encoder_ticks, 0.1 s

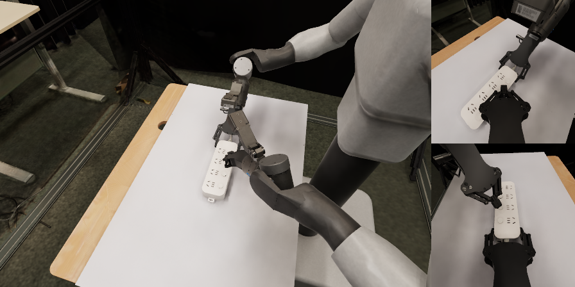R joints 23 28 -48 -81 3 12 55, 352 10 40, -1 77 -64, 100 1 0, 67. L joints 12 43 32 -118 -23 32 -9, 330 68 82, 50 -58 -64, -75 -66 1, 0. Camera 244 521 693, 18 -61 -77, -96 -28 0
2304,2370,1505,1125,2079,2184,2678,67,2184,2543,2409,702,1784,2407,1949,0

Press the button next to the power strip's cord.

2304,2370,1505,1125,2079,2184,2678,58,2164,2509,2442,734,1808,2389,1953,0
